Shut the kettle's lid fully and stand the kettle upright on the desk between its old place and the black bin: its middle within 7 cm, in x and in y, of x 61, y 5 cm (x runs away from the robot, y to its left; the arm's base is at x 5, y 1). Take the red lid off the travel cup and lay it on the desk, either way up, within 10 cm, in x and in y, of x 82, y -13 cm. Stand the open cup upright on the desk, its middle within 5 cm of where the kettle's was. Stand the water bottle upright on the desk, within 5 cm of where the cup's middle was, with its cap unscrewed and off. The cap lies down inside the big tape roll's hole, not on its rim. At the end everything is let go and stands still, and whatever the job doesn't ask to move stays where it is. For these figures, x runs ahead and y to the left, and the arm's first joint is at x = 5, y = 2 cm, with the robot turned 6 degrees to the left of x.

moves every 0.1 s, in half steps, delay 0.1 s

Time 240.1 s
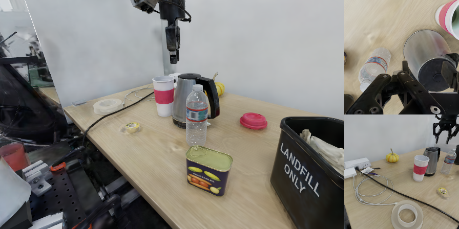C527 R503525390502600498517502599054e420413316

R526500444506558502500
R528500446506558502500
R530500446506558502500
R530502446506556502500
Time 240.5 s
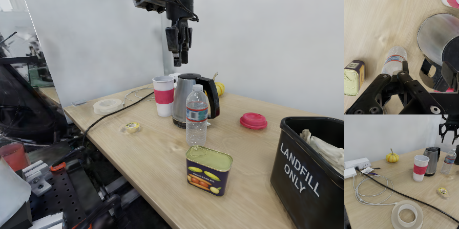C527 R508525380501600497545502589054e420412314

R530502448506556500500
R520502467506540500500
R520502473506538500500
R520500477506534500500
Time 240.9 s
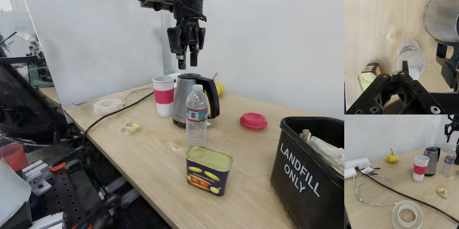C527 R512525371500600497566502576054e419412312

R522502477506534500500
R517500485506526500500
R515500487506522500500
R513500491506520500500
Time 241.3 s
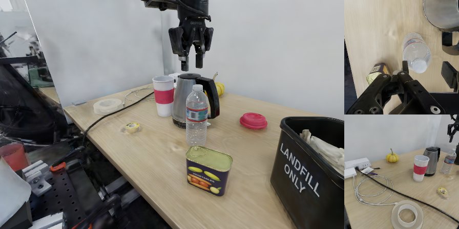C527 R514525366500600497576502565054e420412311

R513500493506518500500
R515500493506518500500
R515500493506518500500
R515500493506518500500
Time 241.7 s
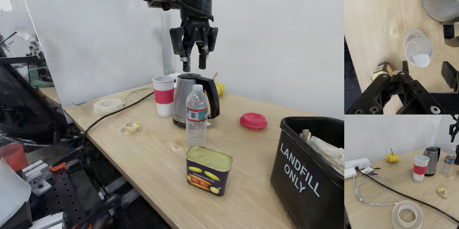C527 R515526363500600497581502558054e420412311

R512500497506514500500
R510500503506510500500
R506500506506506500500
R505500510506504500500
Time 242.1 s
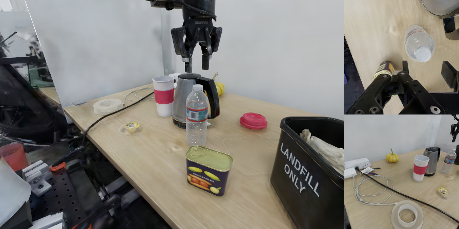C527 R516526361500600497585501553054e420412310

R505500510
R505500510
R505500508
R504502506
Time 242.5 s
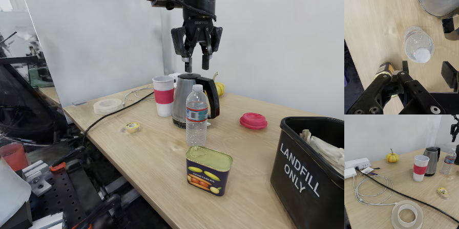C527 R517525362500600499586501552054e420412310

R504502504
R502502502
hold
hold
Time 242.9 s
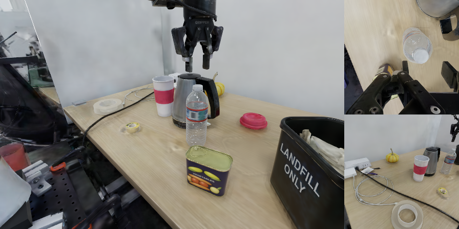C527 R517525362500600500586500551054e420412310

hold
hold
hold
hold
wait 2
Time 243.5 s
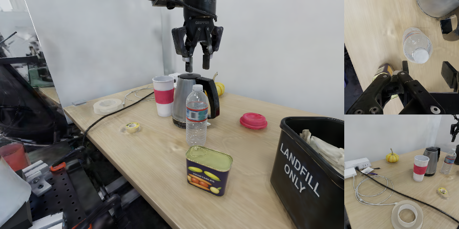C527 R517525362500600500586500552054e420412310

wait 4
R504518500
R506532500
R504536500
R502538498
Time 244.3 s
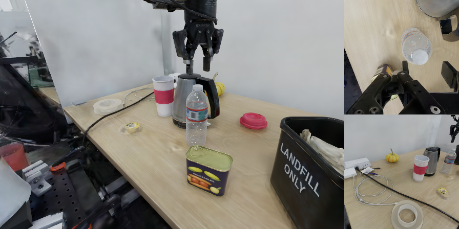C527 R517528362500600500586500552054e421412311

R500534498
R500522498
R498520500
R498518500
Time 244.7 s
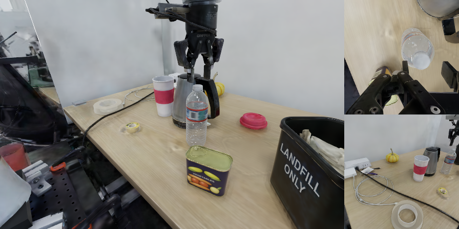C527 R518533362500600500586500552054e424413313

R496518500
R496520500
R496520500
R496520500
